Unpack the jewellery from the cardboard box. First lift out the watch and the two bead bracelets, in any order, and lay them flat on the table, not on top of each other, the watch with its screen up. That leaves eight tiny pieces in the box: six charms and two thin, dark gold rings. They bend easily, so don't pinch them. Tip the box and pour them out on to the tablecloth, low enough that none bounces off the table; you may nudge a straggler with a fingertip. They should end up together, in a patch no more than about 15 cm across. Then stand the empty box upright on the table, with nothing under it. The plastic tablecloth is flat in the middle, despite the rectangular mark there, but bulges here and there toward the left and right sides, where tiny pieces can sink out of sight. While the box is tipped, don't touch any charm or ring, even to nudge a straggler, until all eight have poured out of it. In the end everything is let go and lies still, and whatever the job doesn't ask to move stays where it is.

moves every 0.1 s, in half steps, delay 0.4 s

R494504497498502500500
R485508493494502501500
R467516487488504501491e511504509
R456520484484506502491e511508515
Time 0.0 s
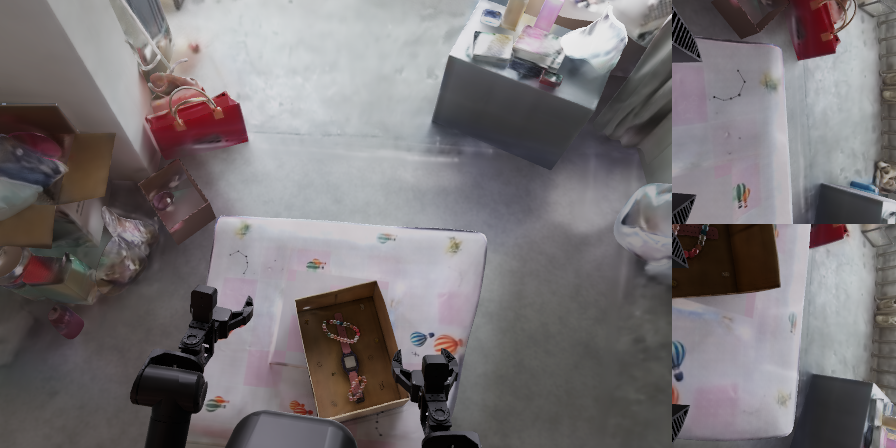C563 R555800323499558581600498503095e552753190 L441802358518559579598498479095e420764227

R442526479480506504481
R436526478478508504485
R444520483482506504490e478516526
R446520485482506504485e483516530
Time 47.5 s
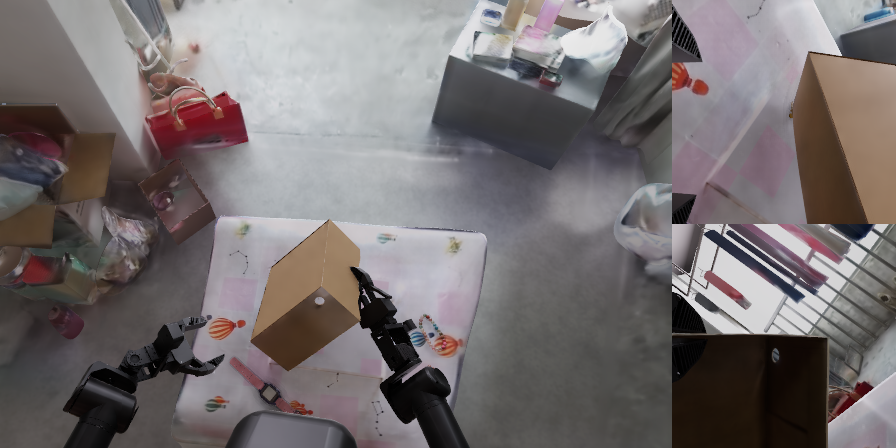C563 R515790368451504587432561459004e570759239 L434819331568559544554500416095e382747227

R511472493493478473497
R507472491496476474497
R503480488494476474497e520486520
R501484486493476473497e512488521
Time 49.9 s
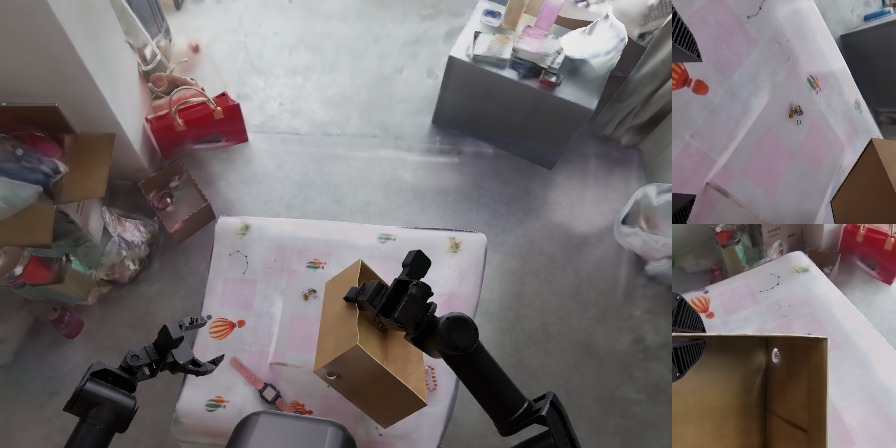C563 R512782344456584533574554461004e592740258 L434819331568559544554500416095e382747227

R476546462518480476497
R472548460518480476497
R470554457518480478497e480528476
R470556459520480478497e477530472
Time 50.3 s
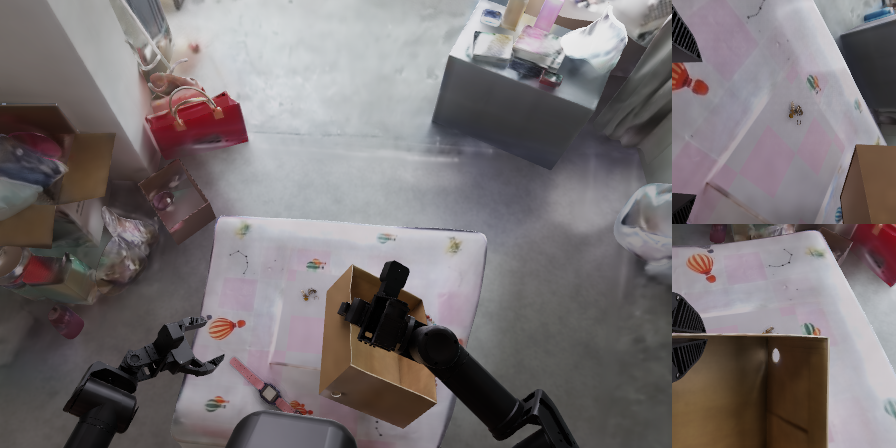C563 R509789339468586539588542479004e591741258 L434819331568559544554500416095e382747227

R479538470511488487497
R477536472511490489497
R477544474521488484497
R476544464511490489497
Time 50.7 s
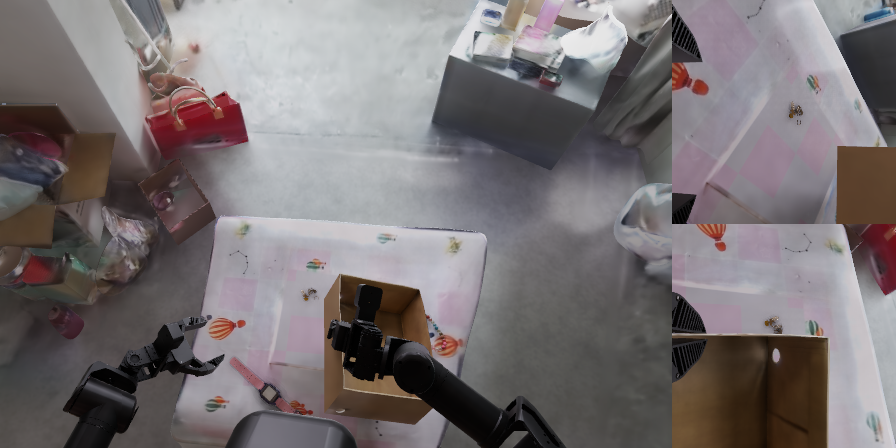C563 R505800332477585548596527497004e588745255 L434819331568559544554500416095e382747227

R479546468511492489497
R482548478517492486497
R475556464513490487497
R479546474511494489497
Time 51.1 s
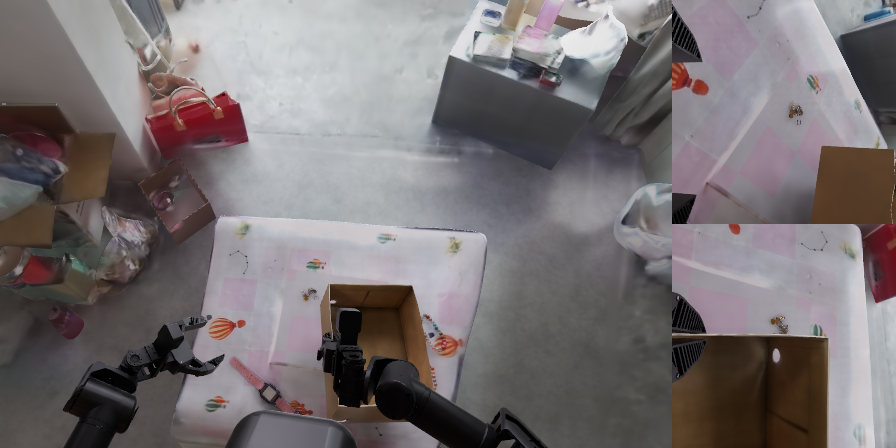C563 R501808326481582554598518507004e585749251 L434819331568559544554500416095e382747227

R484536481509496493497
R488530483508496495497
R493524487506498495497
R491520491504498496497
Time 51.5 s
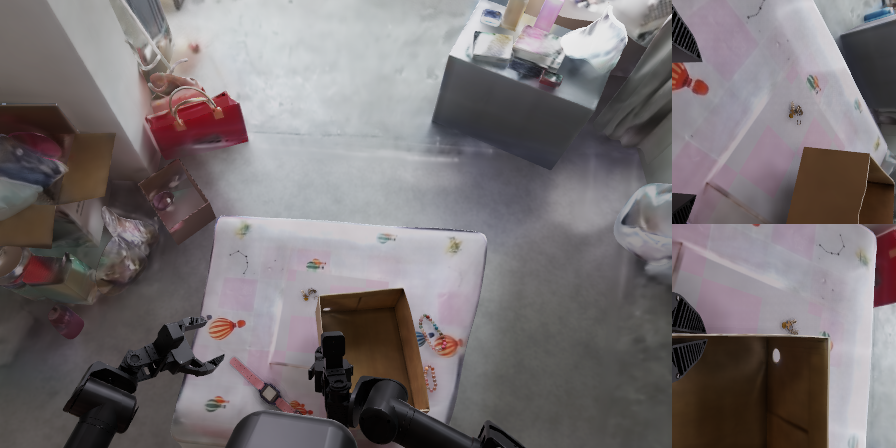C563 R497817322485577563599507514004e582752247 L434819331568559544554500416095e382747227

R491514495504498498497
R493512495504500498497e489508487
R495512494504500498497e489510485
R493512495504500498497
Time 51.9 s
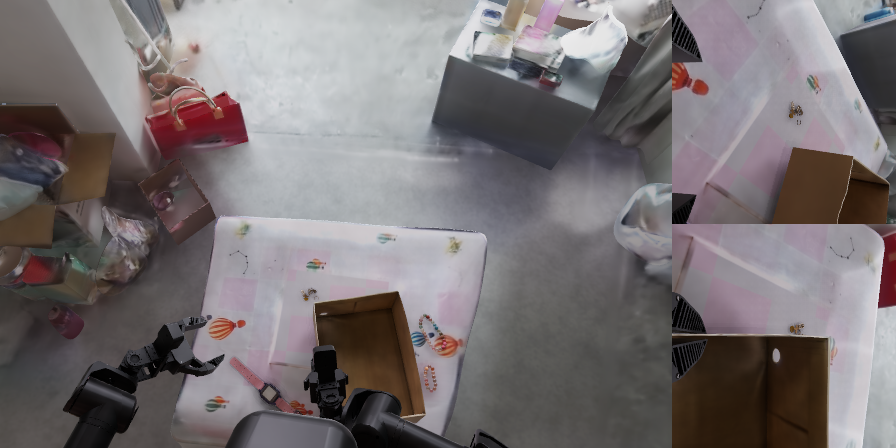C563 R496822319487574566599503517004e579754245 L434819331568559544554500416095e382747227

R498510498
R496506496502500500497
hold
hold
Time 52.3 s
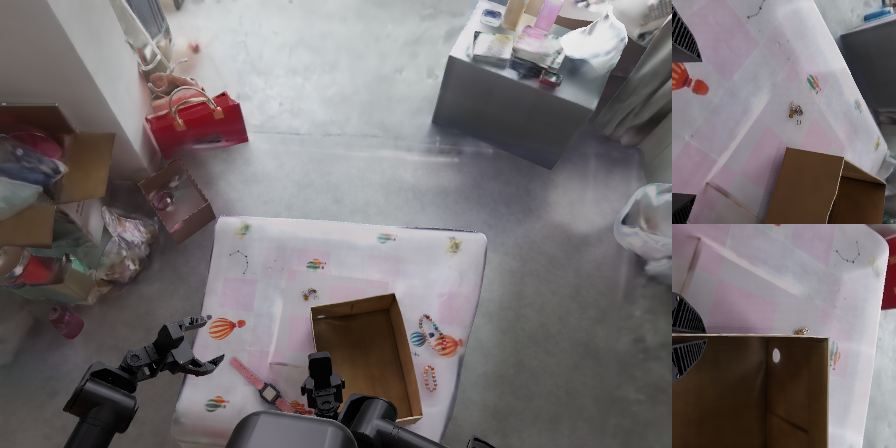C563 R495825318487573567598501518004e577756244 L434819331568559544554500416095e382747227

hold
hold
R500506502
R500512502
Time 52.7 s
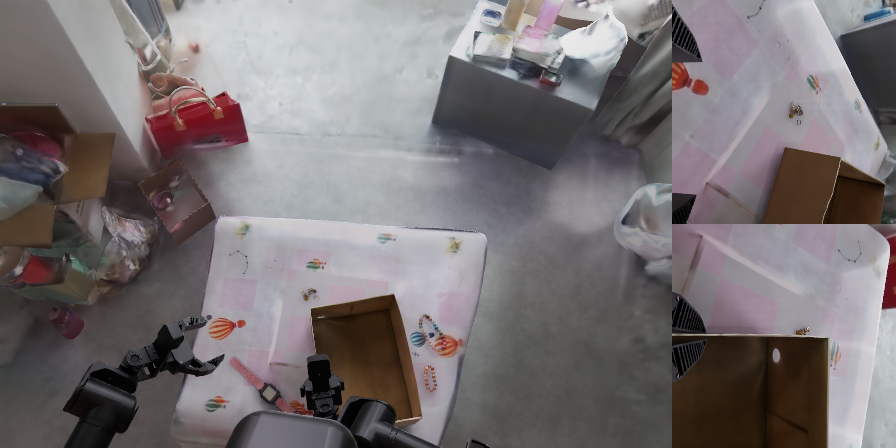C563 R494826318487572568598500518004e576756243 L434819331568559544554500416095e382747227

R500512500
R498510498
R500512498
R500512498
R500508498500500500517
R500506498500500500517
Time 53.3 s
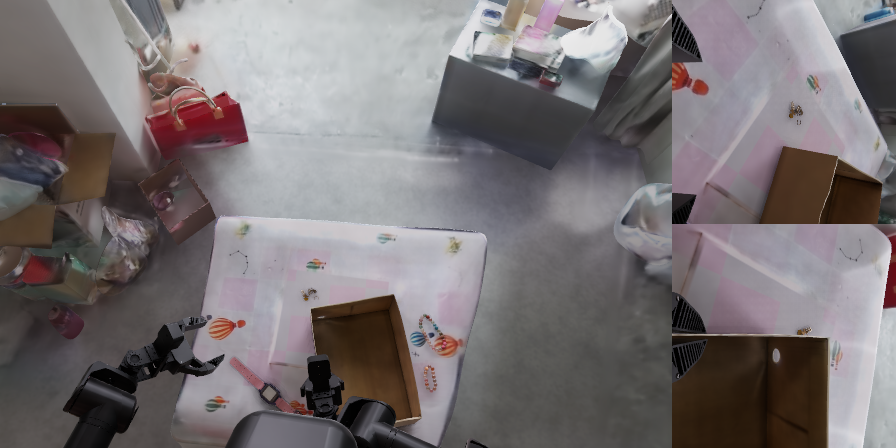C563 R494828318488572568598500518004e576756243 L434819331568559544554500416095e382747227

R500502498500500498534
R500498498500500500526
R500498500500500500517
R500500500500500500506
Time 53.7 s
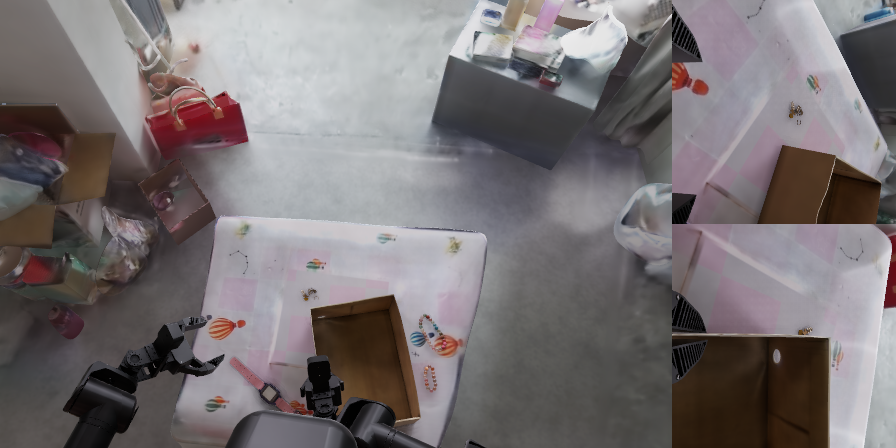C563 R494829318488572568598500518014e575757243 L434819331568559544554500416095e382747227

hold
hold
hold
R502490498500500500505
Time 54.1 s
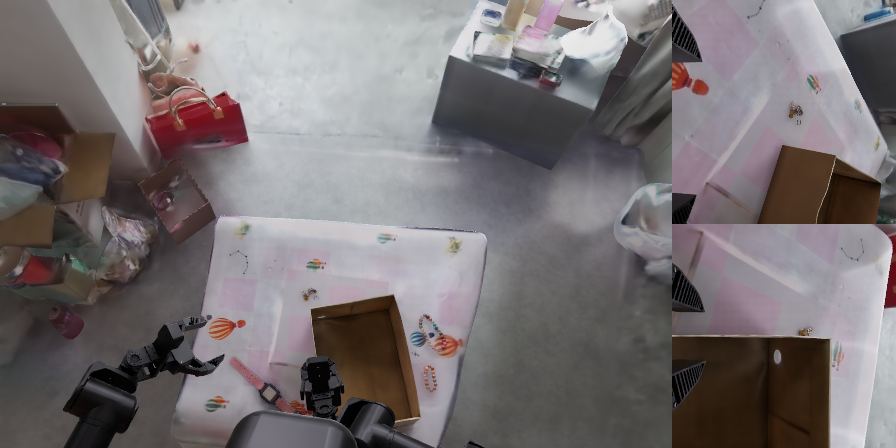C563 R494829318488572569598500518039e575757243 L434819331568559544554500416095e382747227

R502480496500500500505
R503454494500500500516
R505436493502500500514
R506410497506500501529
R506400495508500503523
R506404499512500503530
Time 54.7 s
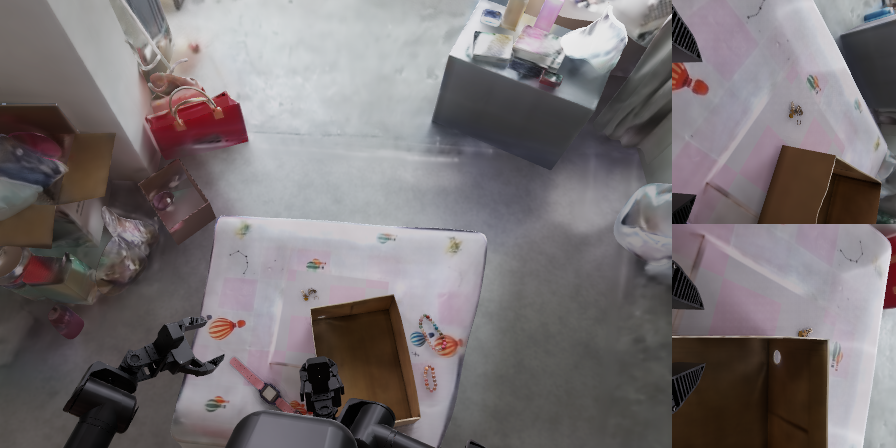C563 R494825316488573568598500518046e577756242 L434819331568559544554500416095e382747227

R508418499514500503520e520492482
R508444499510500503517e514496481
R506464497506500501510
R506482501504500500505
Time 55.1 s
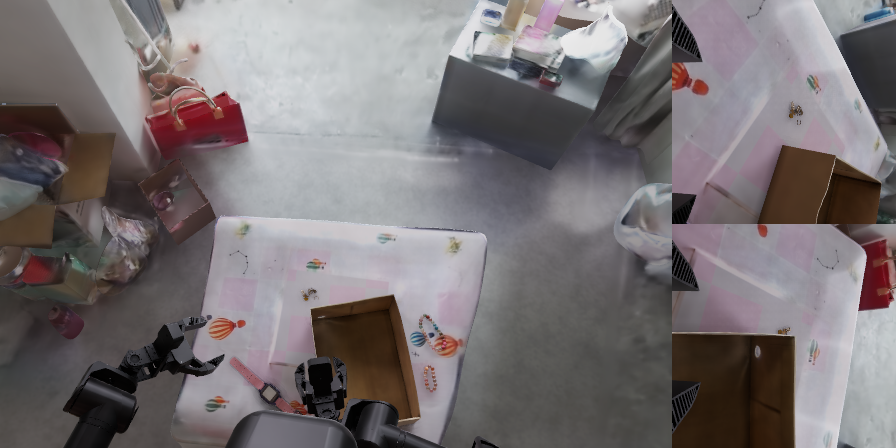C563 R495807315487569572598500518076e582753242 L434819331568559544554500416095e382747227

R502492502
R504498504
R502498502
hold
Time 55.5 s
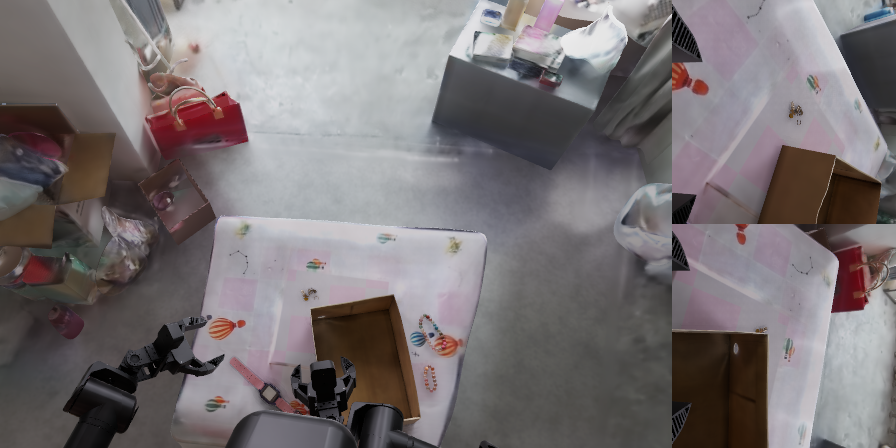C563 R496799314486564575598500519094e584752240 L434819331568559544554500416095e382747227

hold
hold
hold
hold
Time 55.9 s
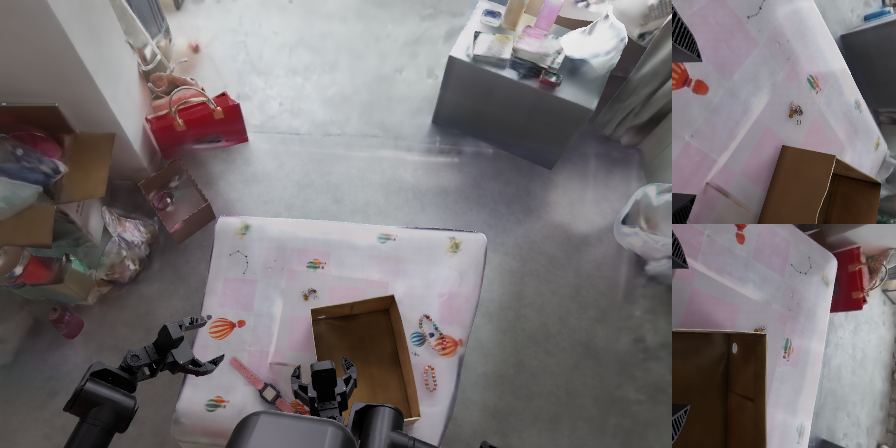C563 R496799314486564575598500519094e585752240 L434819331568559544554500416095e382747227

hold
hold
hold
hold
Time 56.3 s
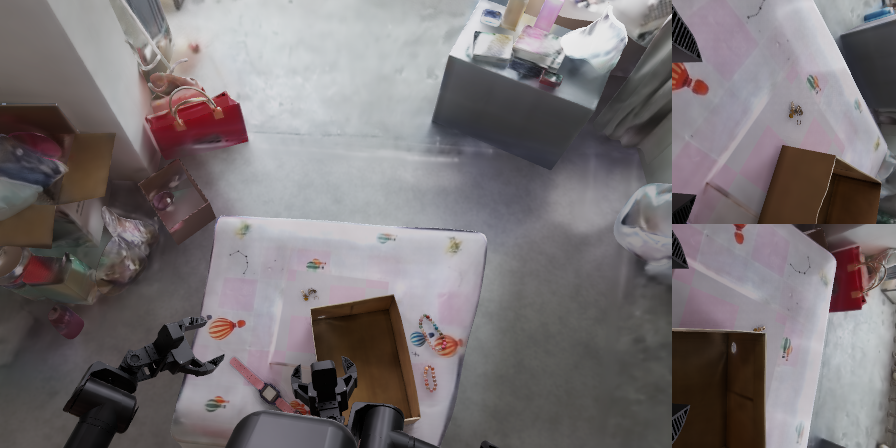C563 R496799315486564575598500518094e585752240 L434819331568559544554500416095e382747227

hold
hold
hold
hold
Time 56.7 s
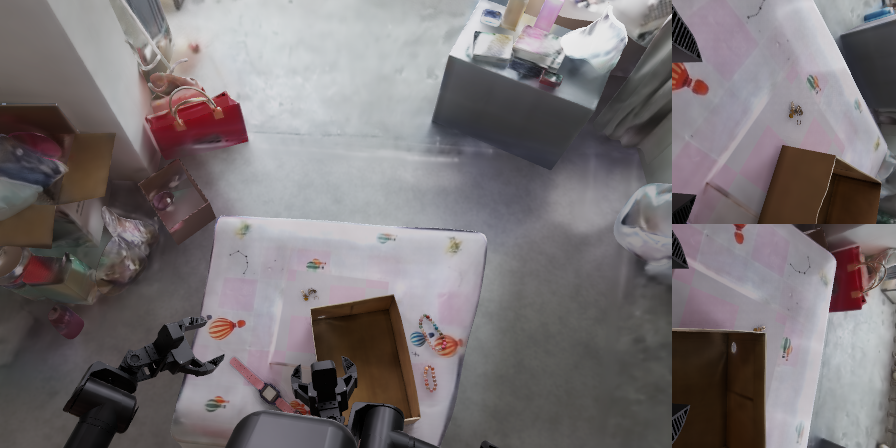C563 R496799315486564575598500518094e585752240 L434819331568559544554500416095e382747227

done
